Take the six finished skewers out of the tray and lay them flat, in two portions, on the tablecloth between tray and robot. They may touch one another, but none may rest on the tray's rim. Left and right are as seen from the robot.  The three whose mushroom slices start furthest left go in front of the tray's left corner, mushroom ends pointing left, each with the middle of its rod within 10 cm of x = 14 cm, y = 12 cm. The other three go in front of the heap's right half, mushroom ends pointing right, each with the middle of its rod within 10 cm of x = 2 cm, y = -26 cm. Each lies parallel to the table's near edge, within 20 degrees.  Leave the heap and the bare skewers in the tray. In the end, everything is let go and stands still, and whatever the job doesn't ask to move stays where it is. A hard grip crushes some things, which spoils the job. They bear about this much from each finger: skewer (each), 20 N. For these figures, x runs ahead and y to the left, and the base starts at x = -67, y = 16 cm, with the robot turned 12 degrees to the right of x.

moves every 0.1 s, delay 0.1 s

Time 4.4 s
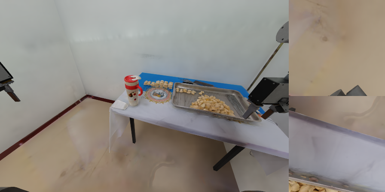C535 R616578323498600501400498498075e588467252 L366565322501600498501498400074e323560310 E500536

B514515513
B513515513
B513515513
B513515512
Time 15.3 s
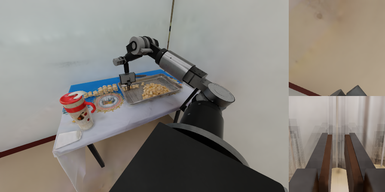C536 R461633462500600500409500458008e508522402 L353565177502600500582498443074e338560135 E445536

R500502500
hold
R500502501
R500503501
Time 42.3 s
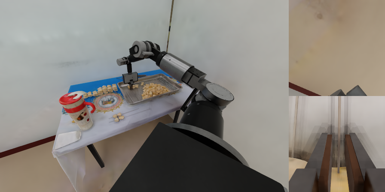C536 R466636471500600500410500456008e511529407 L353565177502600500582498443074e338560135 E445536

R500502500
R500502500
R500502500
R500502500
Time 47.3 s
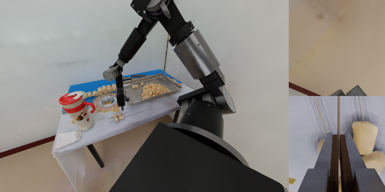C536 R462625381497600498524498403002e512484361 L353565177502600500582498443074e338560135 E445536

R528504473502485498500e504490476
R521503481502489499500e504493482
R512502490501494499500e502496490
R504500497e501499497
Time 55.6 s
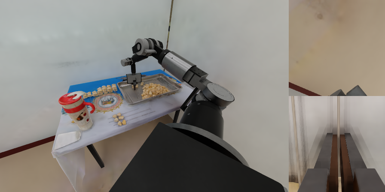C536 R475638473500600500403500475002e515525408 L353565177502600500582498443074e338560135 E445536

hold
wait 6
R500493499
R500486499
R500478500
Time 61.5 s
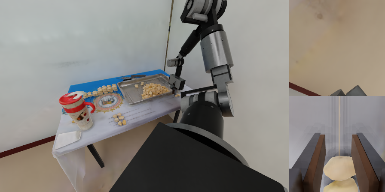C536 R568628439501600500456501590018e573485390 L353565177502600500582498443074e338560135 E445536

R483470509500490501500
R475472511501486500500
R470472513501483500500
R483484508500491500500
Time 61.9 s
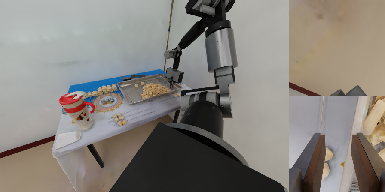C536 R562616442500600500443500582018e574481384 L353565177502600500582498443074e338560135 E445536

R496497502
R500500500
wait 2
R497499504501498500500e497500501
R488497513501494499500e488503506
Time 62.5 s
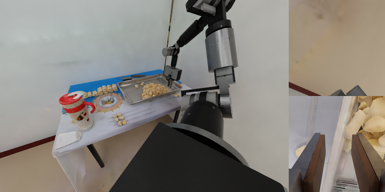C536 R557612444500600500437500578018e574480384 L353565177502600500582498443074e338560135 E445536

R475496524501488498500e477507513
R462496534502483498500e467511518
R451498538502479497500e458516521
R442503538502476497500e453522523
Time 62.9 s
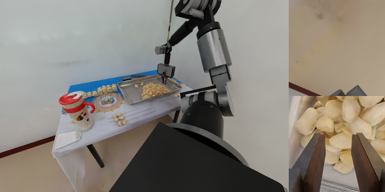C536 R543610457503600503421500562018e562485390 L353565177502600500582498443074e338560135 E445536

R434509536501474498500e450528525
R430515531499473498500e450535525
R430521524498473499500e451540523
R432526517498474500500e455542520
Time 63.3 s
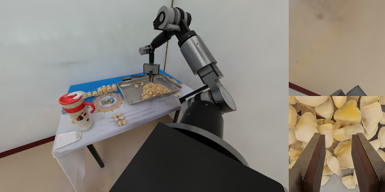C536 R514614472504600505403502524018e541498401 L353565177502600500582498443074e338560135 E445536

R438528511498476501500e461542517
R447528506497480501500e467540514
R458526502497484501500e473536511
R470521500498488501500e481527507
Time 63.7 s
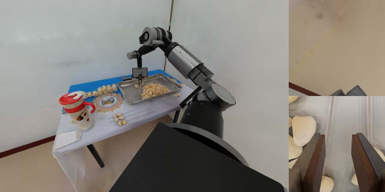C536 R490624476501600502400501493018e525514407 L353565177502600500582498443074e338560135 E445536

R484512500499494500500e490516504
R495505499e497506501
hold
hold
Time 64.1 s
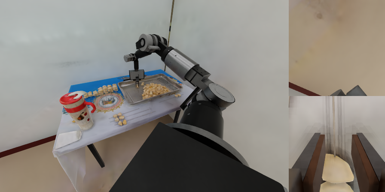C536 R482630476500600500402500482018e520521409 L353565177502600500582498443074e338560135 E445536

hold
hold
R502502500500499500491
R504504501500499500491
R502505501
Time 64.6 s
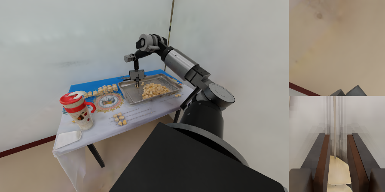C536 R482631476500600500402501481010e520521409 L353565177502600500582498443074e338560135 E445536

R500506500
R500506500
R501505500
R501505500
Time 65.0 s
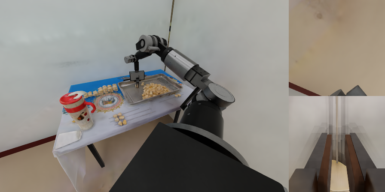C536 R482633476500600500402501481009e520522410 L353565177502600500582498443074e338560135 E445536

R500504500
R500504499
R500503500
R500503500
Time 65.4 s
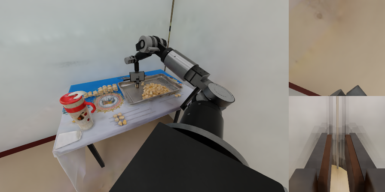C536 R482635476500600500402500481009e520523410 L353565177502600500582498443074e338560135 E445536

R500503500
R501502500
R501502500
R500503500
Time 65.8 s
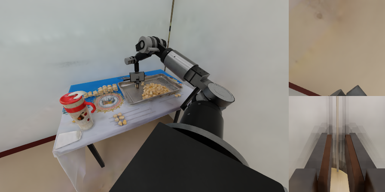C536 R482636476500600500402500481009e520524410 L353565177502600500582498443074e338560135 E445536

R500503500
R500502500
R500502500
R500502500
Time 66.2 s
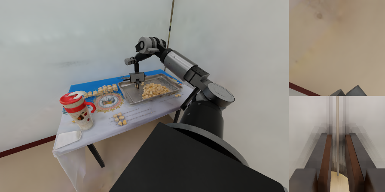C536 R482637476501600500402501481009e520524410 L353565177502600500582498443074e338560135 E445536

R501502500
R501503500
R500503500
hold
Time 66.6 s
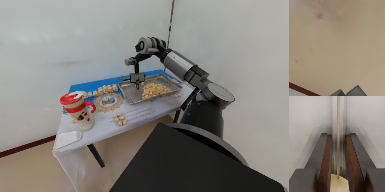C536 R482638476500600500402501481009e520525410 L353565177502600500582498443074e338560135 E445536

hold
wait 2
R500500500500500500495
R500500500500500500495
R500500500
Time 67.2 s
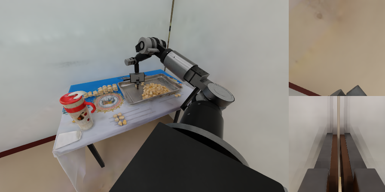C536 R482638476500600500402500481002e520525410 L353565177502600500582498443074e338560135 E445536

hold
hold
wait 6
R500493500
R500486500
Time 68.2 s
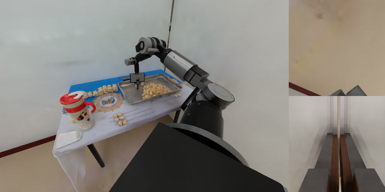C536 R482638476500600500402500481001e520525410 L353565177502600500582498443074e338560135 E445536

R500477500
R500471500
R499468501
R499467501
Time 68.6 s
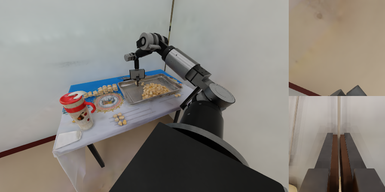C536 R483627476501600500402501481001e522519408 L353565177502600500582498443074e338560135 E445536

R507471497500504501500
R515476492500509501500
R510486495500506500500
R502496500
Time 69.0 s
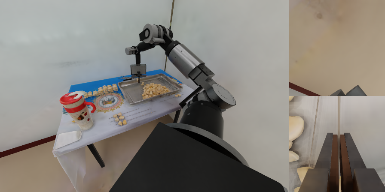C536 R486616474500600500401500488001e526511406 L353565177502600500582498443074e338560135 E445536

hold
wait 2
R503500500e502498500
R511499500501504500500e506493498
R522497499502508499500e511486495
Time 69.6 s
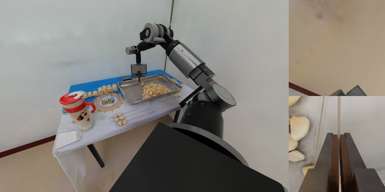C536 R488615474500600500400500490001e527509405 L353565177502600500582498443074e338560135 E445536

R532496497502512499500e516482494
R542496495502515499500e521478492
R552497492502518499500e525475490
R560498488502521499500e529474487
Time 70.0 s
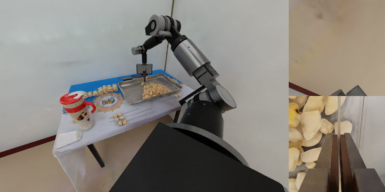C536 R504614472502600503401502511001e535501402 L353565177502600500582498443074e338560135 E445536

R565499482501523499500e532473485
R568501476501525500500e535474483
R570504470501525501500e537475482
R568506464500525502500e538478481
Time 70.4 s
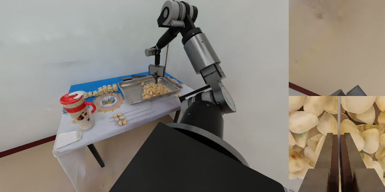C536 R534615463504600504412502547001e549490395 L353565177502600500582498443074e338560135 E445536

R563508460500526502500e537481481
R557510457499524502500e535484482
R549511456498521502500e533488483
R540511459499519502500e529491485
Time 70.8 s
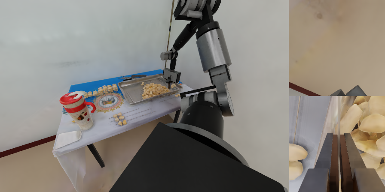C536 R561620445503600502436500577001e565482387 L353565177502600500582498443074e338560135 E445536

R531509464499516502500e523493487
R521506473498512502500e517496491
R511504484499506501500e510498495
R504501495e503499498
